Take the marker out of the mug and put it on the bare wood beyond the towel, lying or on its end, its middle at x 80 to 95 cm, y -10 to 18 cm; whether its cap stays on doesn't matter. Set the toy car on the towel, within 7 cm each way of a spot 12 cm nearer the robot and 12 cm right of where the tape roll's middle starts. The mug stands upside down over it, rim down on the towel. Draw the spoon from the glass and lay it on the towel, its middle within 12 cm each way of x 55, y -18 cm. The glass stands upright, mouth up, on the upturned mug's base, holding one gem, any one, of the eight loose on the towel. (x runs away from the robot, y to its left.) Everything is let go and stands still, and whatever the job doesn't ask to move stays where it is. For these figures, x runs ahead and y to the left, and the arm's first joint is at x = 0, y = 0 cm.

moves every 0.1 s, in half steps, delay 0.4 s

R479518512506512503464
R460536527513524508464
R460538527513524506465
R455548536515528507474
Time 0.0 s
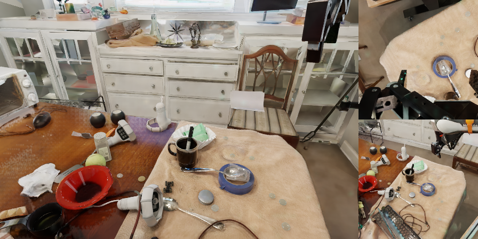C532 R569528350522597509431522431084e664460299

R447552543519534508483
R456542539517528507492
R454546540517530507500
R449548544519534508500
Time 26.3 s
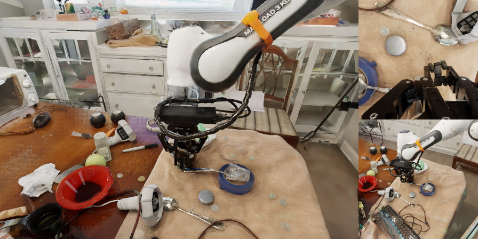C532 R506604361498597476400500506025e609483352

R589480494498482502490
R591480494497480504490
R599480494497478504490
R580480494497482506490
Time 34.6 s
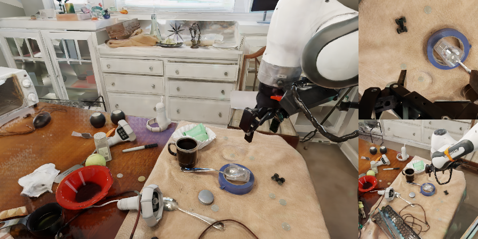C532 R554588368499599512409505458085e637459307

R372524519518504524500
R371534515516506525500
R374542509514506523500
R387548508513506519500
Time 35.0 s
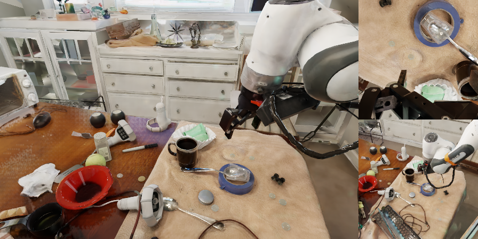C532 R541588373496595530408508461085e633460316

R408546503507504516500
R422546502506502513500
R437544501506502511500
R447542500506502509500
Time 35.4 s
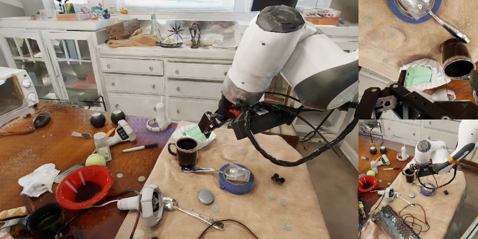C532 R526590376487589544407505464085e628464331

R454542498505502507500
R458538494501500506500
R462536495501500506500
R466536496
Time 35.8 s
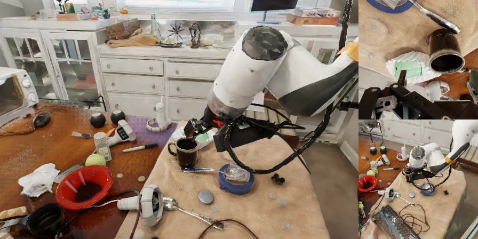C532 R518594377484585550406503465085e623468340

R469536494499500506500
R470536495499498506500
R475534491
R479532490
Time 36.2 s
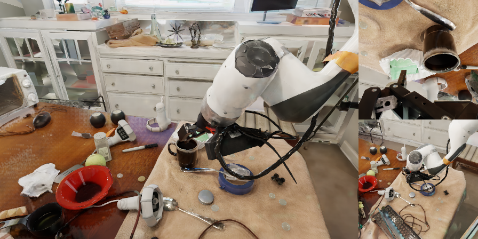C532 R515596378483582554406502467085e619471343

R483528491
R486526489
R488524490
R488524490
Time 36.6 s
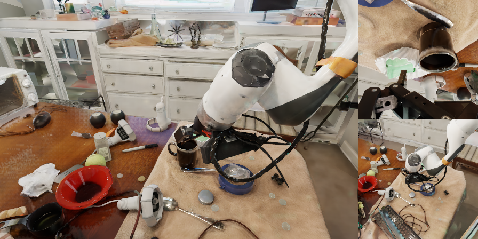C532 R512597379482581556406501467085e617473344

R490522490
R491518492
R495510495
R496502497
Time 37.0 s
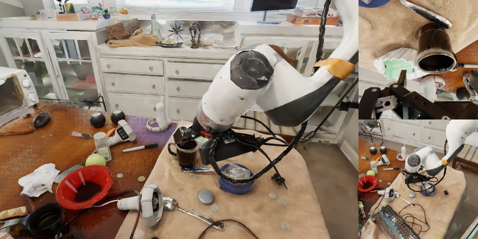C532 R512599378481581555406501466085e616474345

R498496500
R498494500
R500496500
R502496500
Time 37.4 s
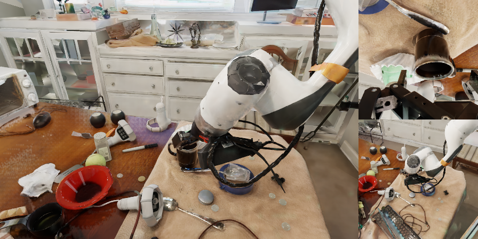C532 R511601377481582554406500466085e615475347

R504496501
R504496501
R504496501
R504496501
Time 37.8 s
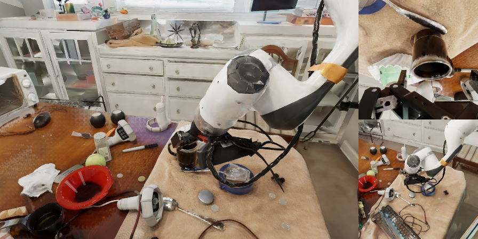C532 R510601377480582553406499466085e615475347

R504496501
R499518516
R494540531502500498500
R488560541
R481572539
R474576532
R474566522
R472556517
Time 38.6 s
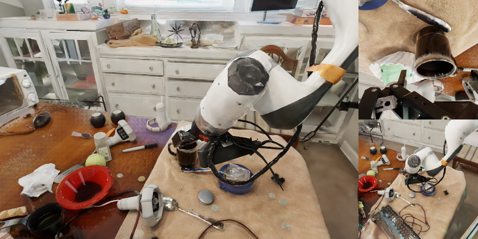C532 R511603381480581555406501465085e614477348

R477546514
R485548514
R486544512
R486540510
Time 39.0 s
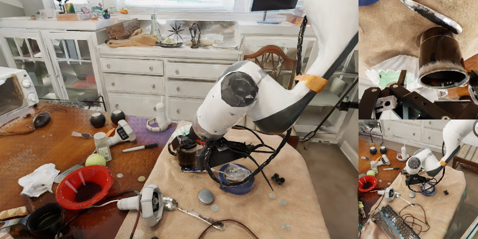C532 R509610386480581555406501465085e611481353

R486536510
R486534510
R486532508
R487528504
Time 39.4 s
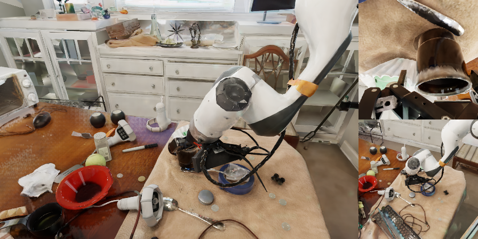C532 R508614388480582555406501465085e609484355

R490524500
R490520498
R490516498
R490516498
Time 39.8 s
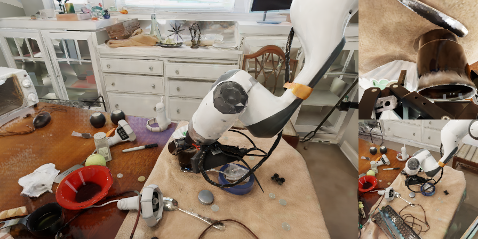C532 R508616390481582554406501465085e608486357

R490516498
R492516497
R494512499
R498506500
hold
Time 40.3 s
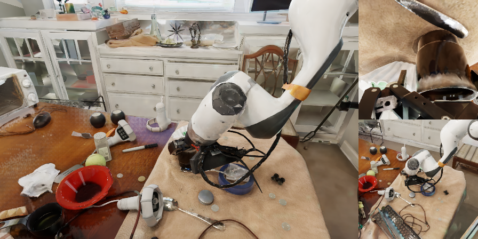C532 R507617390480582554406501465085e608487357

R502496502
R502496502
R504496503
R504496501
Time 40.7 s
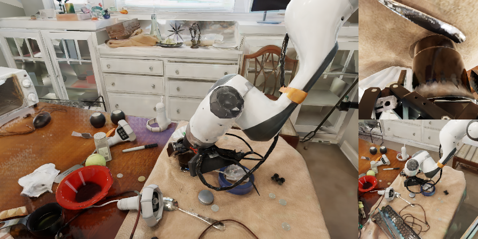C532 R506619389480582553406500466085e607489358

R504496501
R502496500
R502496498
R502496498
R502496498
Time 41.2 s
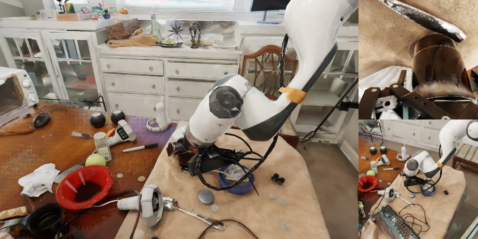C532 R506619390481582554406500466085e607489358

R502496500
R502496500
R502496500500500500460
R502496500500500500460
R502498500500500500460
R502498498500500500460
R502498498500500500460
R502498498500500500460
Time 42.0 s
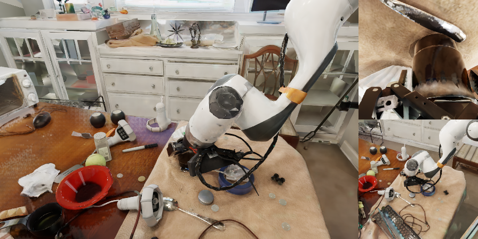C532 R506619390481582554406500466074e607489358

hold
hold
hold
hold
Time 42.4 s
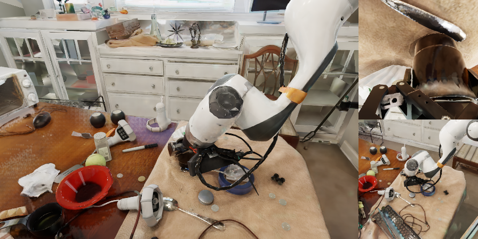C532 R506619390481582554406500466074e607488357

R502460498496502499490
R502420498492504501490
R505376493486506501490
R510348488480506500490
R530356471469510502490
R545374455461512503490
R560414442455514504490
R567444435453514503490
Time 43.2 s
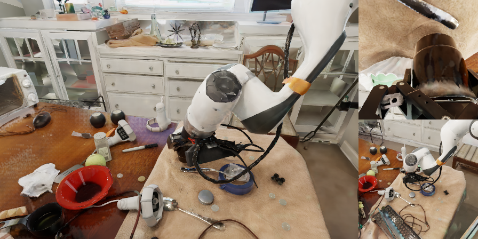C532 R506607389483585550404498470074e612482354

R568470431452516505490
R566482429452516505490
R562488430454516508490
R557486431453518510490
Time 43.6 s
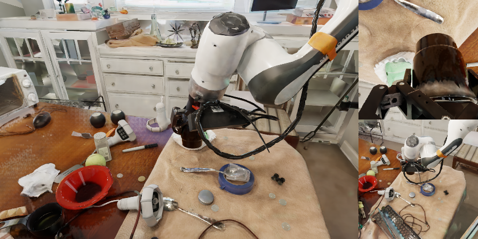C532 R513591381487594532402493480074e622472347

R553484434455518510490
R550482438457520510490
R547482442459520511490
R547482444459520511490
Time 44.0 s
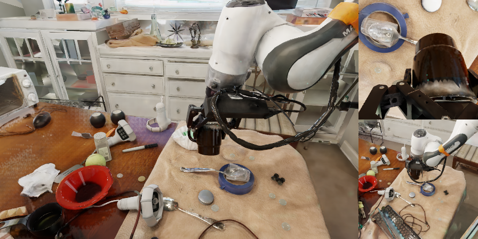C532 R524592368489599507401489493074e630467341

R547482446459520511490
R545480445457520510490
R536474439453520514490
R525464433448520519490
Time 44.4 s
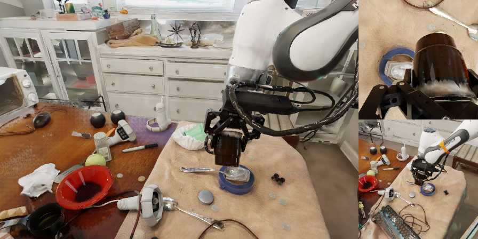C532 R534592355487598484401488508074e636463335

R495452450458516521490
R491456450457518523490
R491466448457520523490
R488472455461518521490
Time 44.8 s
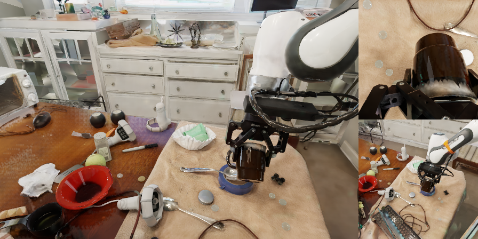C532 R548597346488594469402495519074e643462335

R486494465466516520490
R480512474471514523490
R478530476474514522490
R468516484480510521490
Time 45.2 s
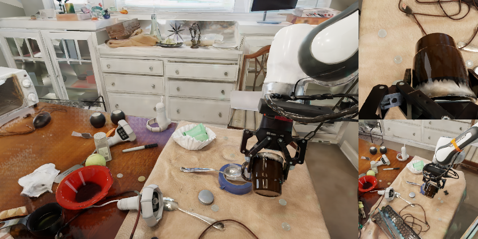C532 R555599337484587453404498528074e650465344

R461524493486508520490
R453526501490506519490
R452532505493506517490
R454522506493504515490
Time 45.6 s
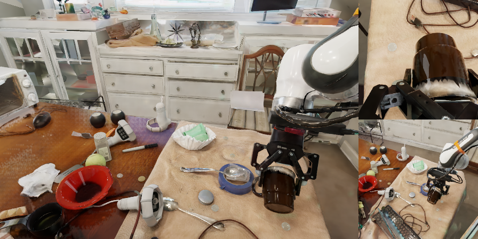C532 R560606331480581445406500533074e652469351

R454518508495504515490
R453514512495504515490
R453512514495504515490
R453510514495504513490
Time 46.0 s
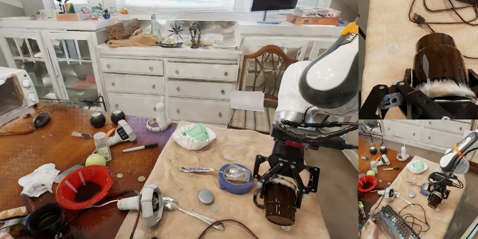C532 R560613330478579443406499534074e649473358

R453504514497504514490
R452502516497502514490
R452502516497502514490
R454504518498502512490
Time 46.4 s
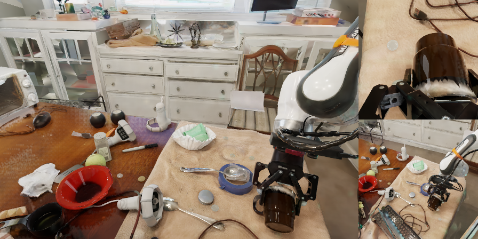C532 R560618329477579443406498535074e647476362

R454506518498502512490
R454500518498502512490
R456498518498502512490
R458498519498502512490
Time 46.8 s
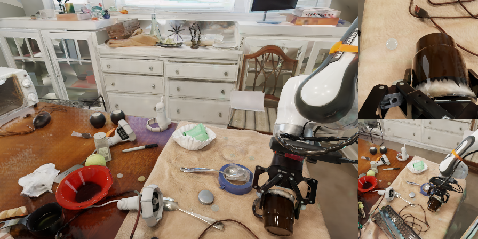C532 R560620328477579443406498535074e646477364

R458496519498502512490
R458496519500502512490
R458496519500502512490
R460496519500504510490
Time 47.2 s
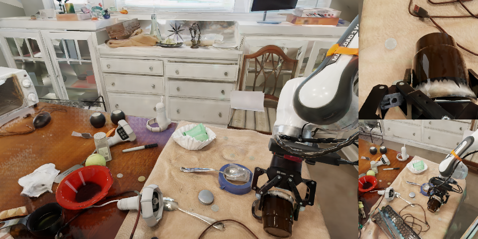C532 R560621328477578442406498535074e645478365

R468496517499504508490
R482496509
R494496499
R503496494
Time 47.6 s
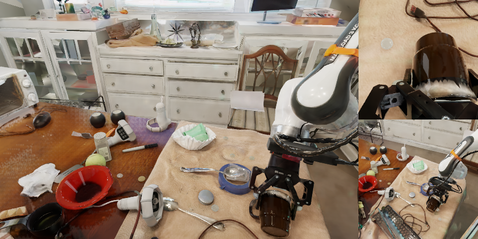C532 R557621330474578442407495535074e645480367

R507496493
R509496496
R509496498
R509496498
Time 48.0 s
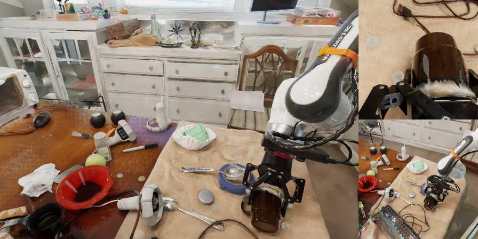C532 R554621331471576442407493537074e645482369

R509496498
R509498498
R509498498
R508498499
R508498501
R506500503
hold
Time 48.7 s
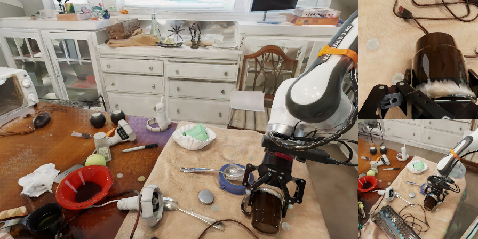C532 R554620330471576442407493536074e645482369

hold
hold
hold
hold
